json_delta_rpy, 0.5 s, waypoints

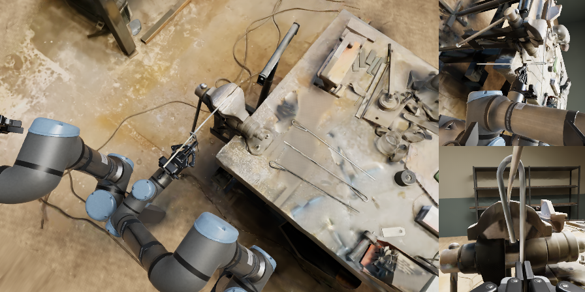R 411 157 139, 99 -14 -1, -14 -99 -3, 6. L 91 613 390, 48 -72 -50, 23 -45 86, 88. Camera 195 -110 1311, 22 15 -96, 56 -83 0

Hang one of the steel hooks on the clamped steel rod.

{"right": {"position": {"x": 5.6, "y": 1.7, "z": -3.6}, "rotation": {"roll": 0.0, "pitch": 0.0, "yaw": -0.5}, "grip": 0.00}, "left": {"position": {"x": 0.0, "y": 0.0, "z": -0.1}}}
